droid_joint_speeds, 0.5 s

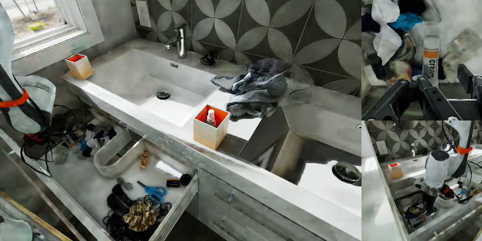R joints 1 25 20 -145 -110 172 55, 334 226 -154, 21 9 -97, -93 32 -17, 40. Camera 111 -489 444, 62 35 -71, 44 -89 -5

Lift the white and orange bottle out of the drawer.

[-0.10, 0.37, 0.04, 0.22, -0.41, -0.15, 0.27, 0.52]
